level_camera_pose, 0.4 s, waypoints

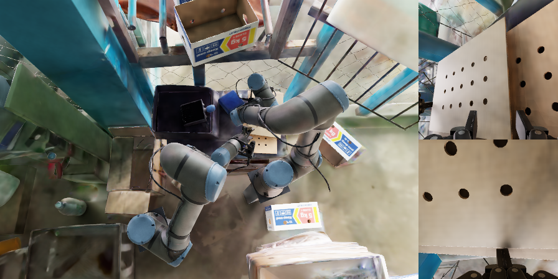R 291 1404 725, 27 91 32, -94 18 28, 0. L 214 1379 467, 57 61 56, -10 72 -69, 44. Camera 2031, 0 95 30, 100 0 0
R573851431527591532406518528000 L553845367557561556490572431044

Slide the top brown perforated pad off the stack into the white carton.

L553846366557560556491572432039
